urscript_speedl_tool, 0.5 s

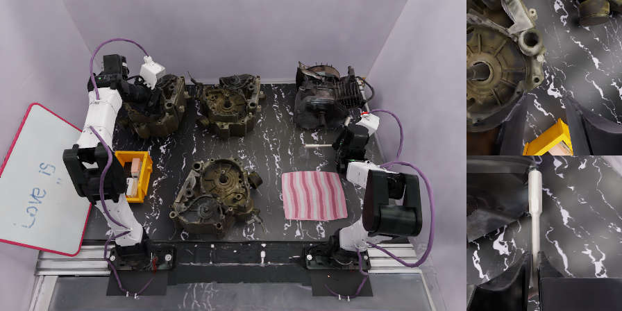R 394 858 584, 30 42 86, 89 20 -41, 8. L -270 749 635, 42 74 52, 77 0 -63, 40. Camera 949, 0 86 51, 100 0 0

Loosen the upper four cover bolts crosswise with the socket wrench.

speedl(in_tool([0.001, 0.006, 0.000, 0.05, -0.01, -0.03]), a=5) # right
rq_move(255) # right
speedl(in_tool([0.000, 0.000, 0.000, 0.00, 0.00, 0.00]), a=5) # left
rq_move(134) # left
